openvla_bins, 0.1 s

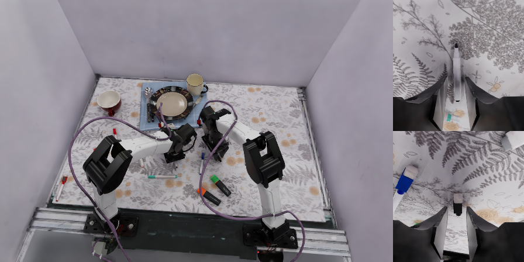R 96 111 1018, -1 53 85, 87 -41 27, 24. L -102 122 1012, -18 17 97, 93 -28 22, 24. Camera 943, 1 -53 -85

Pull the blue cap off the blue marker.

125 123 116 141 107 129 70 128 128 128 128 128 128 71
